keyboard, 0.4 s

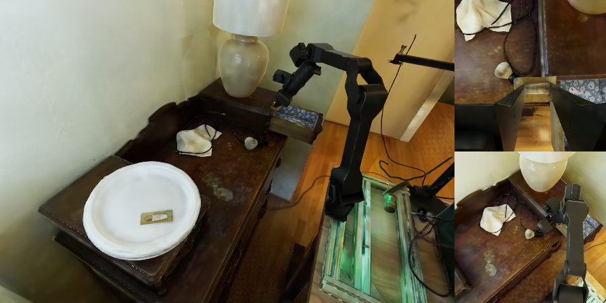R 234 428 811, -38 90 21, 47 -1 89, 32. Camera 610, 4 65 76, 100 -6 0

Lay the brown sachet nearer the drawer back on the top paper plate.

> a73 r14 s78 i1 j1 x2
